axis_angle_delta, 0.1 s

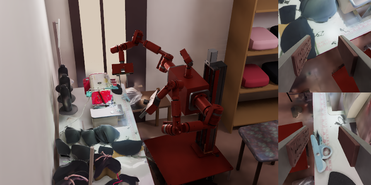R 457 -244 116, 15 68 -71, 98 -22 0, 41. L 488 242 201, 47 -32 -82, -56 -83 1, 39. Base. Head -11 31. Camera 1095 1869 1521, -28 -78 -55, -94 34 0

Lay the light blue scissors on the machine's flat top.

right position: -0.3 -4.6 -1.6; rotation: 0.08 -0.02 1.00 9.2; gripper: 4.2
left position: 0.0 0.0 0.0
base: 0.0 0.0 0.0
head: 0.1 -0.1
